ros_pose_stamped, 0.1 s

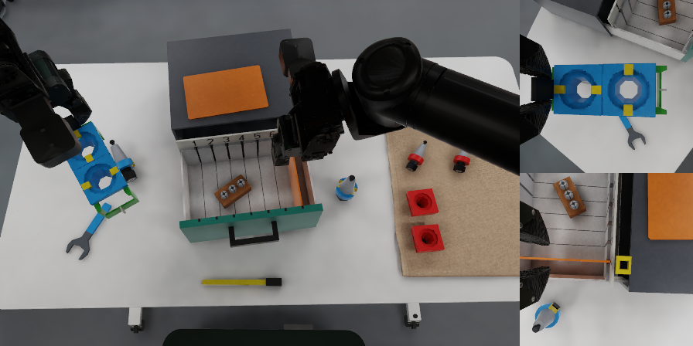R 491 -63 162, 15 4 -99, 16 -99 -2, 27. L 507 311 273, 17 11 -98, -53 85 0, 26. Camera 174 -3 850, 39 1 -92, 0 -100 -1
right_pose: {position: {x: 0.4905, y: -0.0629, z: 0.1624}, orientation: {x: -0.994, y: -0.081, z: -0.075, w: 0.014}}
right_gripper: {position: 0.0269}
left_pose: {position: {x: 0.5065, y: 0.3109, z: 0.2728}, orientation: {x: -0.277, y: 0.956, z: 0.028, w: 0.096}}
left_gripper: {position: 0.0259}

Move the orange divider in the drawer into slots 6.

right_pose: {position: {x: 0.4891, y: -0.0650, z: 0.1542}, orientation: {x: -0.995, y: -0.065, z: -0.073, w: 0.004}}
right_gripper: {position: 0.0259}
left_pose: {position: {x: 0.5065, y: 0.3108, z: 0.2728}, orientation: {x: -0.276, y: 0.956, z: 0.027, w: 0.096}}
left_gripper: {position: 0.0000}
